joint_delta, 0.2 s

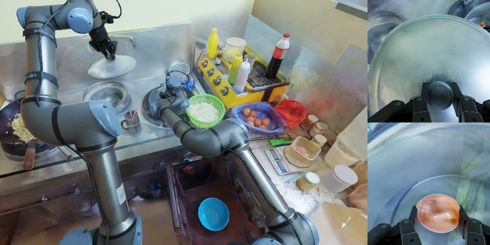R joints -57 -161 -33 -45 86 36, 923 114 -21, 46 21 -86, -3 -97 -25, 48. L joints -73 -126 -28 -103 84 25, 772 366 392, 24 -4 -97, -17 -99 0, 30. Camera -72 -43 859, 67 3 -74, 5 -100 0

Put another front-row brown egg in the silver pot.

R500500500500500500514 L500500500500500500471
